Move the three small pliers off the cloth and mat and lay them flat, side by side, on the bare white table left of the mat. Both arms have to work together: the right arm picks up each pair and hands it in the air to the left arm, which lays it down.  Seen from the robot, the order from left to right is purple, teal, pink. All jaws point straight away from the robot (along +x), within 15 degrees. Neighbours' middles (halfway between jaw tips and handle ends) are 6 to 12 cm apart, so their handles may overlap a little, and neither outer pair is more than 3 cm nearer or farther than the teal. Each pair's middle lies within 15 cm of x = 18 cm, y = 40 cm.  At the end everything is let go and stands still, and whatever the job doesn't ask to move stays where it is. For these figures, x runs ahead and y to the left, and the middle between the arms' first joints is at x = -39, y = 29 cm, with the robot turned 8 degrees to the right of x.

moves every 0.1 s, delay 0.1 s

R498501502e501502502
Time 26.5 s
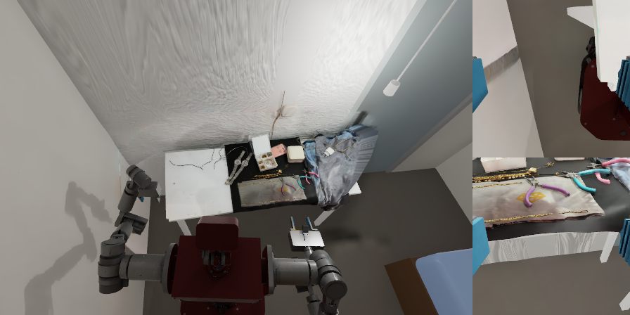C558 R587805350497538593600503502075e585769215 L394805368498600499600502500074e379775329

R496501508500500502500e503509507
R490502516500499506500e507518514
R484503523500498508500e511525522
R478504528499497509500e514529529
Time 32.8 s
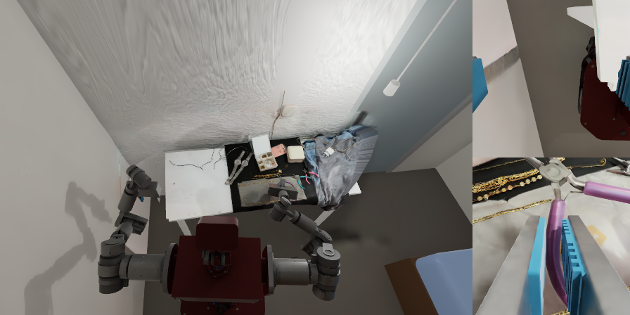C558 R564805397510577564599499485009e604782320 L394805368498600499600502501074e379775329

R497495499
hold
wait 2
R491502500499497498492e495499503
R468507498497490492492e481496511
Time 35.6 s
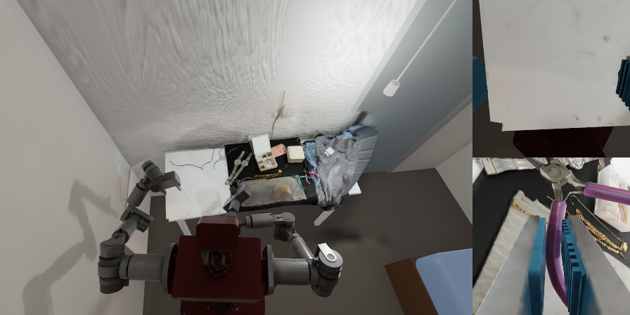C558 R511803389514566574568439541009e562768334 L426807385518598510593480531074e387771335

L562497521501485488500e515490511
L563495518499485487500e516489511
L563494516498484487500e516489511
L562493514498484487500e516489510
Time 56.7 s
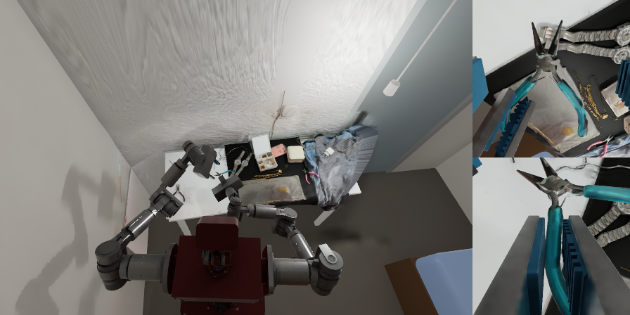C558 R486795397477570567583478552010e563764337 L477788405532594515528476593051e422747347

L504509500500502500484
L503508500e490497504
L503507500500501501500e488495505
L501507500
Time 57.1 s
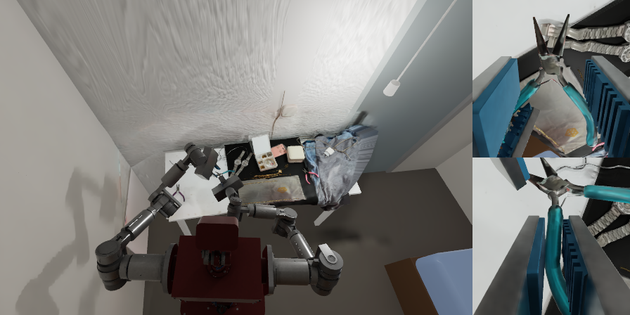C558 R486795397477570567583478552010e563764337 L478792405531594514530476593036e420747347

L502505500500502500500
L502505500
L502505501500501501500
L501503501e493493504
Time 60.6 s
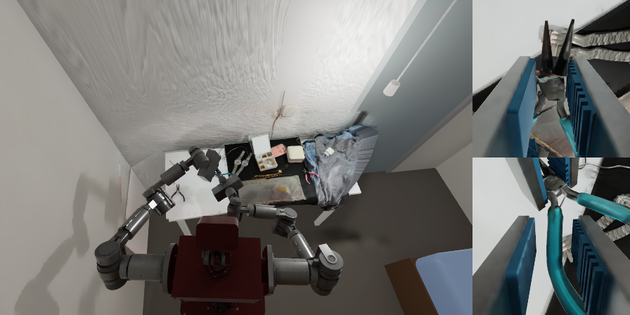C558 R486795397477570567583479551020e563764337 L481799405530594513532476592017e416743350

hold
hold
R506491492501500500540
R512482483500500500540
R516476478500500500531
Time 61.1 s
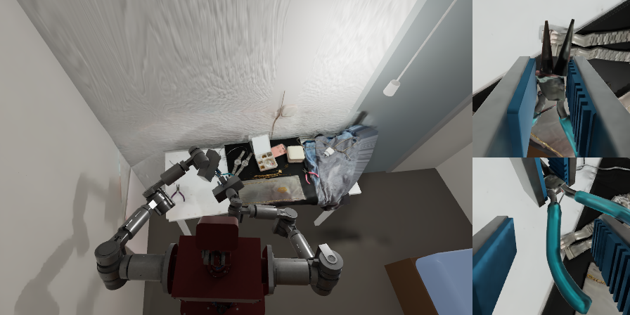C558 R488792394477570568583478552051e564764337 L481799405530594513533476592017e416743350

R519472475500500500514
R511484486e498505496
R502497498e497507495
hold
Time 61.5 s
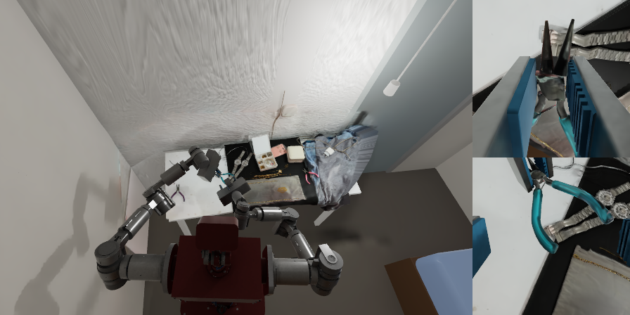C558 R494784387477570568583478551073e565764337 L481799405530594513533476592017e416743350

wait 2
L499501500e500500500
L495503501501503501490e500501500
L491506502502507503490e500503499
L486510503502509505490e501504499
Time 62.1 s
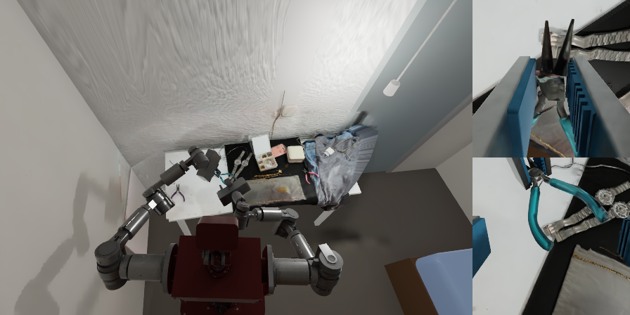C558 R494784387477570568583478551073e565765337 L479800406529595514538475589017e415744350

L482513502502512506490e500505499
L479515501502514507490e499507498
L475516501502516508490e499508498
L473518500502517508490e498509497
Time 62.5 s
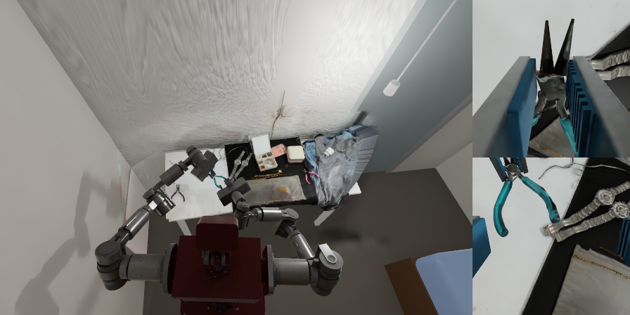C558 R494784387477570568583478551073e565765337 L469806407521597512560478577017e415747349

L473518499501517508490e498510497
L472519497500518509490e500508497
L472518496499518509490e499508497
L473518495498518508490e499508497
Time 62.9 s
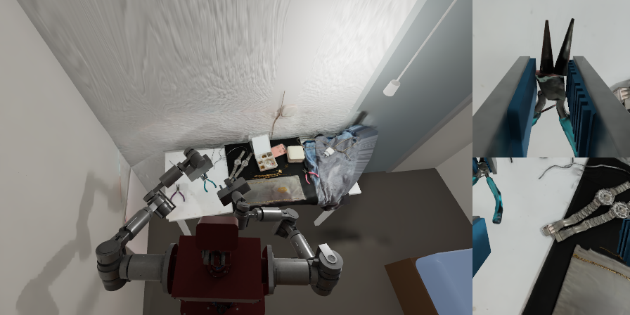C558 R494784387477570568583478551073e565765337 L458813406512599508579485559017e414750348

L474516494498517507490e498509497
L477514494498515506490e497509497
L480513494498513505490e498508497
L483510494498511504490e499506498
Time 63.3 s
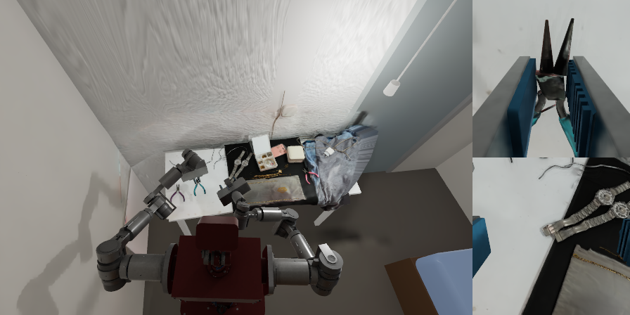C558 R494784387477570568583478551073e565765337 L448820404504600503593495537017e414753347

L487508495498508503490e500504498
L493504498498504502490e500501499
L498501499e500499500
hold
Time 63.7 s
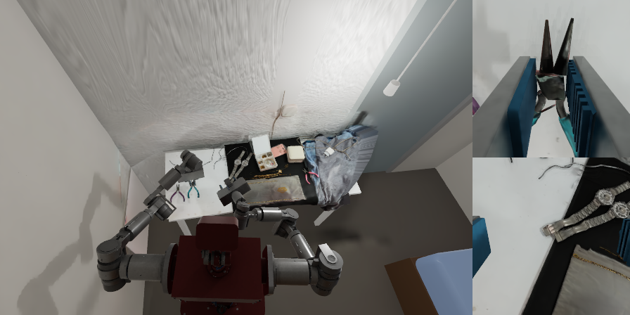C558 R494784387477570568583478551073e565765337 L443823402499600499596501528017e414755346

hold
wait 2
L499506500501501499490
L500512500
L500513500
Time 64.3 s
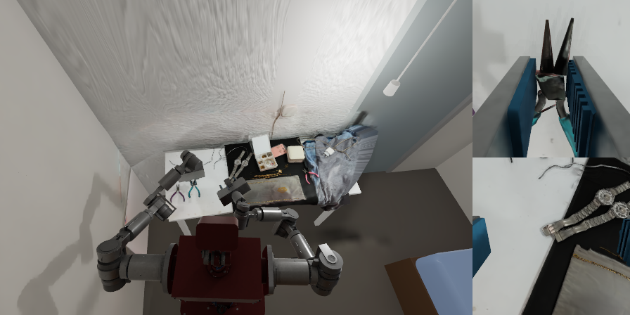C558 R494784387477570568583478551073e565765337 L444825402501600501596499527017e414756346

L500511500
L499509500
L500508500e494498502
L500505500e494497503
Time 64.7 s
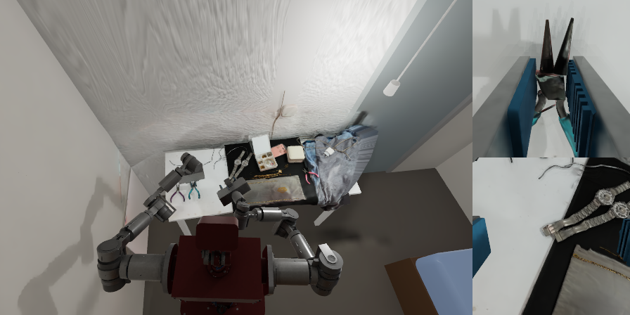C558 R494784387477570568583478551073e565765337 L444829402501600501596499527017e413757345

L498504500
L500504500
L500504500
L500503500
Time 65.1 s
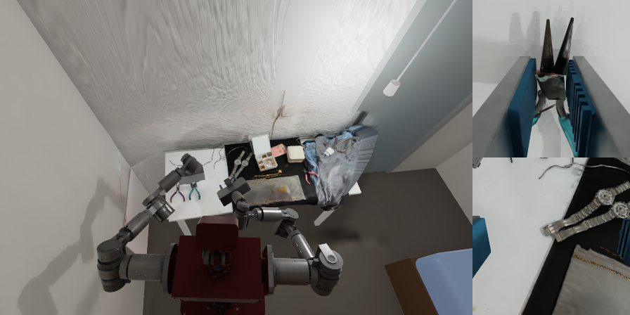C558 R494784387477570568583478551073e565765337 L444831402501600501596499527016e412757346

L500501500500500500518
L500500500500500500518e497497502
L499500500500500500507e497497502
hold
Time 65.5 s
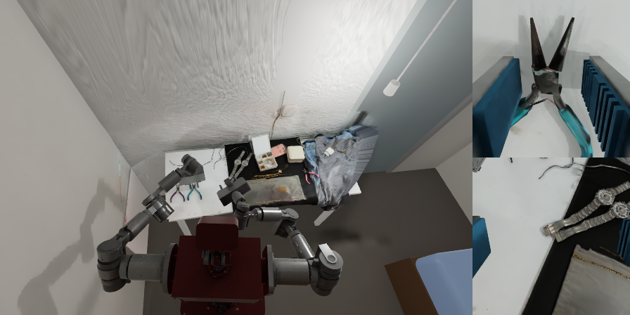C558 R494784387477570568583478551073e565765337 L444832401501600500596499527034e412756346

hold
hold
L500495500500500500540
L500490500500500500540
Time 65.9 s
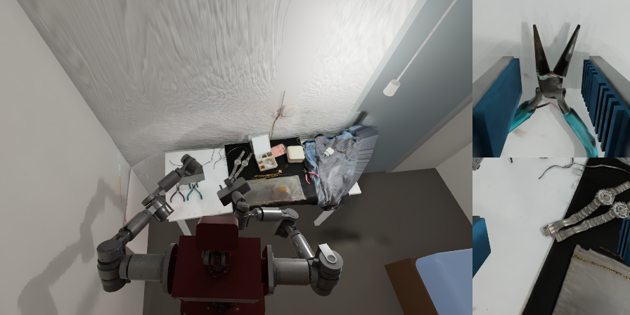C558 R494784387477570568583478551073e565765337 L443831402501600500596499527058e411756346

L500485500500500500516
L500482500
L500490501
L500498501
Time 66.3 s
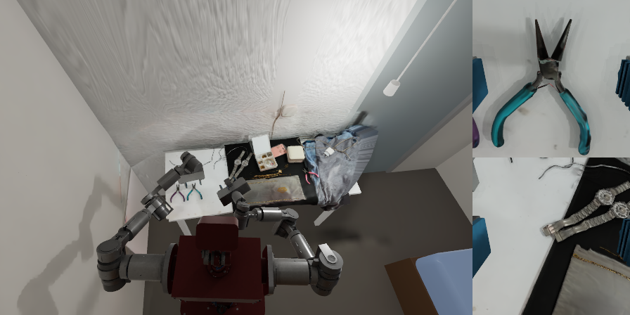C558 R494784387477570568583478551073e565765337 L443825402500600500596500527074e411755347

hold
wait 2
R506504504499501500500e505503500
R524514518495504502500e519509499
R549526534491508504500e536516496
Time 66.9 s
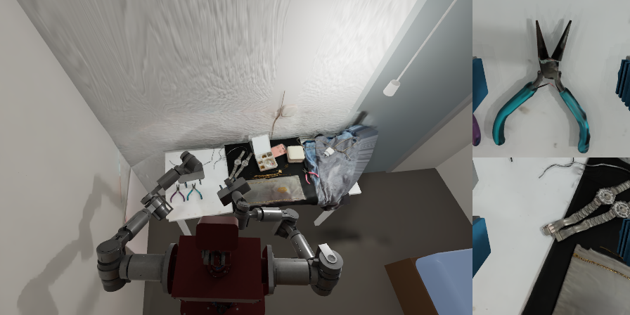C558 R496786389477571567584479551073e568766336 L443825402500600500596499527074e411754347

R575537544489512506500e551521491
R598543548490515507500e562523484
R619543545492517507500e568521475
R636539538494519507500e570517468
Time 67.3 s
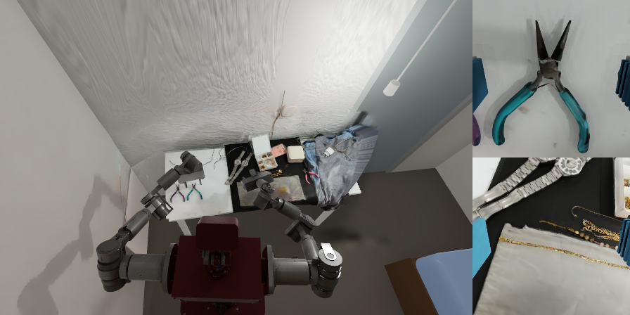C558 R531801408482578560593494536073e590774331 L443825402500600500596499527074e411754347

R645531526498519506500e567511462
R641520513501518503500e559505460
R627510503502516500500e548499464
R600503497503512499500e536496470
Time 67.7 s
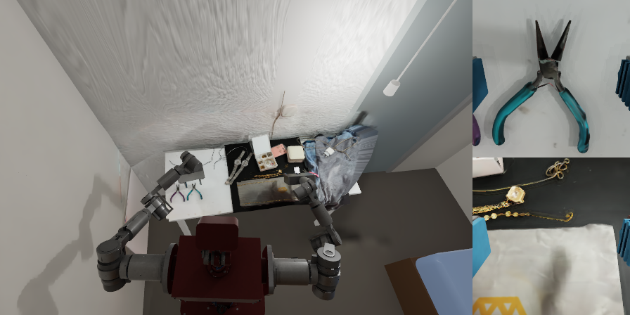C558 R597813418495579562600501507073e617778315 L443825402500600500596499527074e411754347

R559499497503507499500e521497481
R523499498501503500500e507499493
R504500499
hold
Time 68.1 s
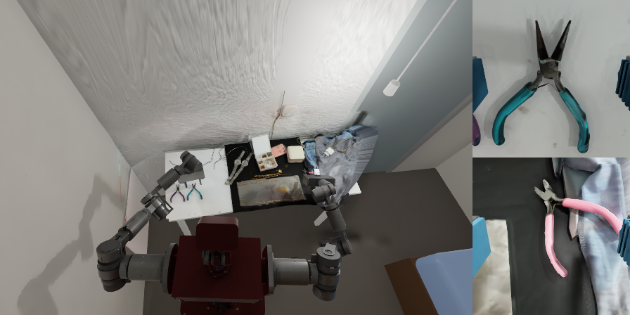C558 R613813417499577564600500501073e625778309 L443825402501600500596499527074e411754347

hold
hold
hold
R499505503500499500460 L504497500501498498500
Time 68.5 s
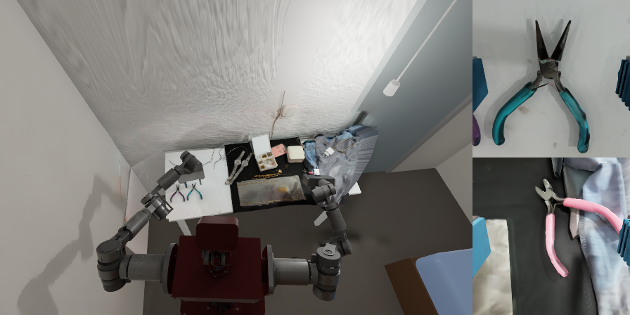C558 R613813417499577564600500501073e624778309 L443825402501600500596499527074e411754347

R498510507500498500460 L508495500502495496500
R498512507500497500470 L508494501502494495500
R499512506500497500482e512489500 L508495501501495495500
R500507503500499500493e516485499 L505497500501497497500
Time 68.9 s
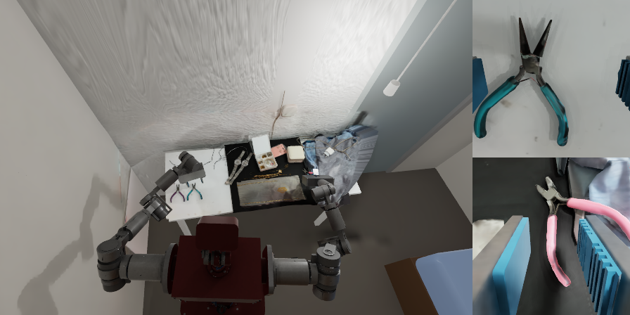C558 R612817419497577564600500505025e624778310 L447822403506600504594493533074e409756346

R502507502500499499500 L505497500501497497500
R500511503500497500500 L508496501501496495500e491502500
R499507502 L506497501501497497500e492500501
R500508502e510489500 L505497500501497498500
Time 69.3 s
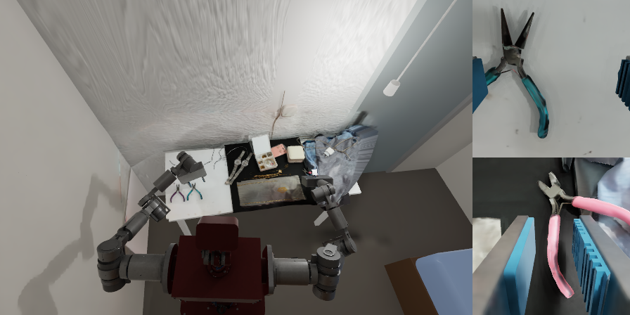C558 R613821420495577564600500507021e628774309 L450821402512599505591487539074e407758346

R500512502500498500500e512487500 L507495500502496496500
R502509501 L505496500501497497500
R500509501500498500500 L505497500501497497500
R499512501 L507496501501496496500
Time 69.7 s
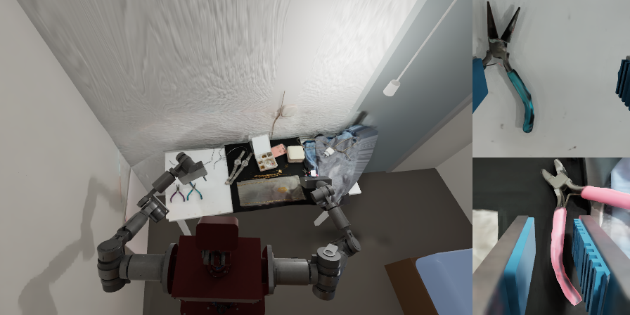C558 R612825421493577564599500511021e631771310 L453819403517598509588481543074e405760345

R500510500500499500500e508490501 L505497501501497497500
R500506500e511486501 L506496500502496496500
R503503501 L509495500502495495500
R501503500 L509495501501495495500e494503498
